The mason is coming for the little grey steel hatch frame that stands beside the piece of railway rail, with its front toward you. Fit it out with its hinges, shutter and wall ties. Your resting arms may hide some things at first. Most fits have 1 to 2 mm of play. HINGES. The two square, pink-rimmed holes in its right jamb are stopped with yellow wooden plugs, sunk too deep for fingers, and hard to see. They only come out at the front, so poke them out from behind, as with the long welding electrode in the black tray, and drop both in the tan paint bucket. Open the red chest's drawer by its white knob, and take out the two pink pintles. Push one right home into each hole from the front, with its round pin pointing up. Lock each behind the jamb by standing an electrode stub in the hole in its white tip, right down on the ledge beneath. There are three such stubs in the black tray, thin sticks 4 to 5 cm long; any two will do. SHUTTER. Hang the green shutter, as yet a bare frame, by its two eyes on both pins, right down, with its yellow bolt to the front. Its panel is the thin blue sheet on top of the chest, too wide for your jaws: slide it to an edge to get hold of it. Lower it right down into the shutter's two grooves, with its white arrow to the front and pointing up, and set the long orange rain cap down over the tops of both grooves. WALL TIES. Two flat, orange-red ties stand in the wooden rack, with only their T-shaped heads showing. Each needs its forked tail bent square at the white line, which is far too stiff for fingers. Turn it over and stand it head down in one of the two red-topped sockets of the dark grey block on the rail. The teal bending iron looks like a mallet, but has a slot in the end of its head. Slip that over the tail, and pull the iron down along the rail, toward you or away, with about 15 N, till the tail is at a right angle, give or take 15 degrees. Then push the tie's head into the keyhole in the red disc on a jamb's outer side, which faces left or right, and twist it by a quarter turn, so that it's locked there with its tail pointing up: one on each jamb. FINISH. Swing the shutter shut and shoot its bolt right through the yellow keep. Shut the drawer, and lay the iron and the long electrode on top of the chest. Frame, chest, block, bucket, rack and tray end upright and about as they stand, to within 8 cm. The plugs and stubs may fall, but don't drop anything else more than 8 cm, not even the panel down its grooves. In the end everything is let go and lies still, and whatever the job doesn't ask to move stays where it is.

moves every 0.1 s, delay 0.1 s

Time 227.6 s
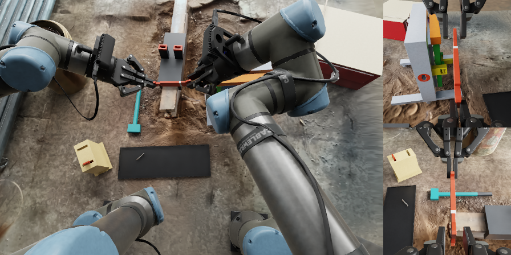C574 R493630320431573505507500600024 L466635322581558494493499400006

R493509500
R497505499
R500500499499500500476
R500500499499500500476
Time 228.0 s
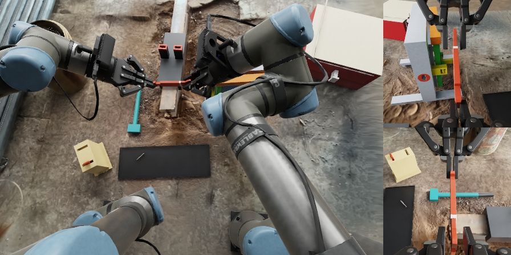C574 R491633321431573505507500600023 L466635322581558494493499400006

R500500500499500500477
R500500500500500500493
R500500500500500500494
R500500500500500500494
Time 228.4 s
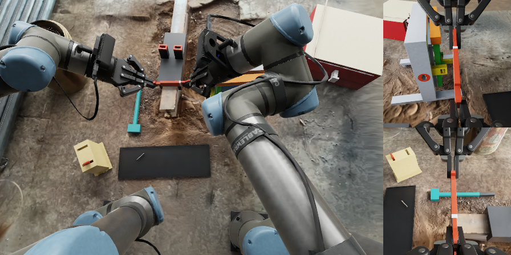C574 R491633320432573504507501600006 L466635322581558494493500400006

R500500500500500500494
R500499500 L500500500500500500518
L500500500500500500518
L493495501500500500518
L485490501500500500507
